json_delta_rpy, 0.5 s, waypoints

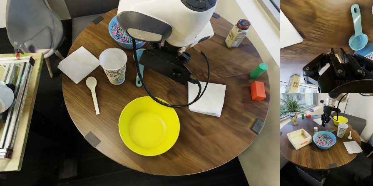R 723 11 64, 2 34 -94, -86 48 15, 23. Camera 604 -373 563, 3 45 -89, 100 -7 0

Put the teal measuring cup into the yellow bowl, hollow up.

{"arm": {"position": {"x": -43.9, "y": 3.8, "z": 20.2}, "rotation": {"roll": 0.1, "pitch": 1.0, "yaw": 1.4}}}
